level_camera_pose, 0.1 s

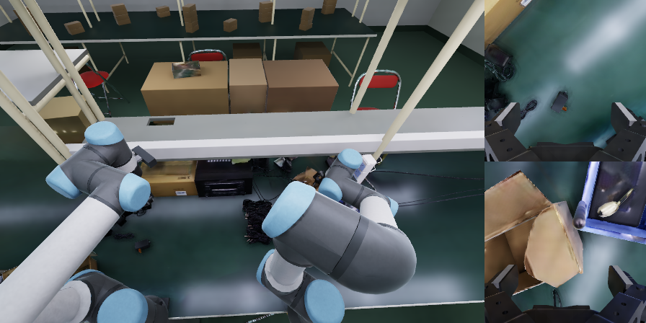R 352 837 538, -7 99 13, 34 15 -93, 85. L -355 650 418, 0 100 1, 78 1 -63, 85. Camera 967, 0 75 66, 100 0 0
R588709384493599513534515407085 L411663355500600501578501437085

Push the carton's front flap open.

R588713384497599511535511407085
